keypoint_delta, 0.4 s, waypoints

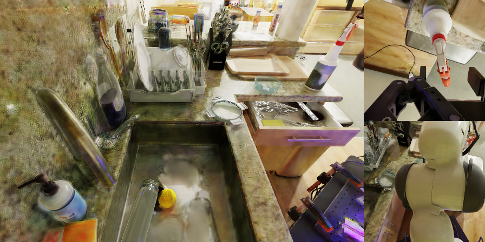R 708 136 828, 33 94 10, -32 1 95, 60. Camera 665, 2 68 73, 100 -3 0

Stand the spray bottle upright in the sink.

R502506498505500503493500508
